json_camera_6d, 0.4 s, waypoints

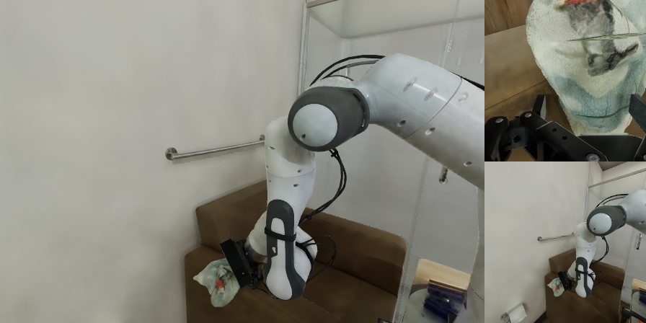R -7 388 822, -31 72 62, -48 -68 55, 87. Camera 456, 2 -97 -23
{"arm": {"position": [-0.007, 0.388, 0.822], "rotation": [-0.819, 0.127, -0.560, -0.481, -0.684, 0.548], "gripper": 0.087}}

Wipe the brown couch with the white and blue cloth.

{"arm": {"position": [-0.020, 0.400, 0.831], "rotation": [-0.793, 0.133, -0.594, -0.519, -0.658, 0.545], "gripper": 0.088}}
